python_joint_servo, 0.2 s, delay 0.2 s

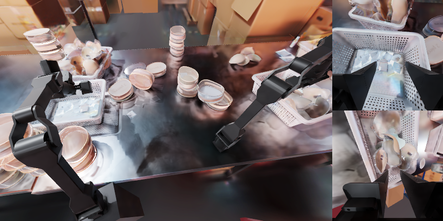R joints -86 106 111 -67 6 -71, 16 -757 234, -7 -48 -87, -27 -83 48, 27. L joints -2 114 101 -35 3 6, 536 279 168, 66 -8 -75, -16 -99 -3, 66. Camera -135 72 667, 55 -26 -79, -43 -90 0
right.servo_j([-1.496, 1.855, 1.943, -1.161, 0.105, -1.232])
right.gripper.move(0.027)
left.servo_j([-0.039, 1.985, 1.757, -0.618, 0.057, 0.106])
left.gripper.move(0.066)

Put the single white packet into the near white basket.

right.gripper.move(0.026)
left.servo_j([-0.262, 2.010, 1.942, -0.979, 0.024, 0.264])
